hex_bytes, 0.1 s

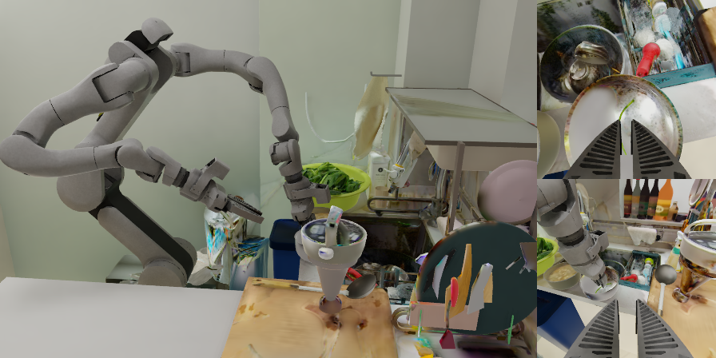R -32 586 1290, 84 53 14, 16 0 -99, 29. L 160 751 1426, 32 95 -3, -31 8 -95, 16. Camera 796, 0 34 94, 100 0 0

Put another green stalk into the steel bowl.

800800800800800800BFB81F7FC7D3800800800D89
